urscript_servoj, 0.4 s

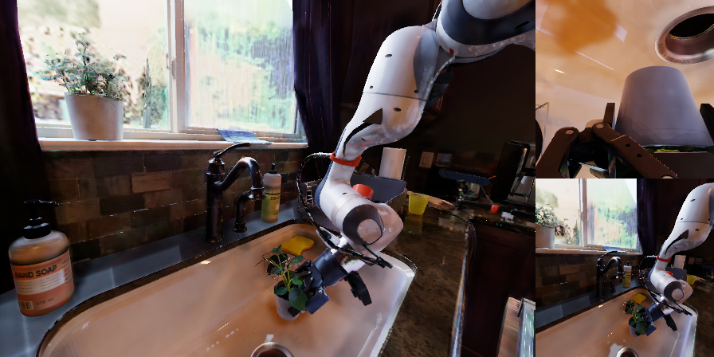R joints 26 33 -10 -137 132 139 -163, 462 198 -111, 39 57 -72, -80 59 3, 78. Camera 131 565 315, 76 -62 -21, -62 -78 6
servoj([0.4533, 0.5760, -0.1732, -2.3925, 2.2977, 2.4329, -2.8469])
rq_move(29)

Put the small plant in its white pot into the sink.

servoj([0.5761, 0.7578, -0.2896, -2.3177, 2.4030, 2.3001, -2.8833])
rq_move(144)
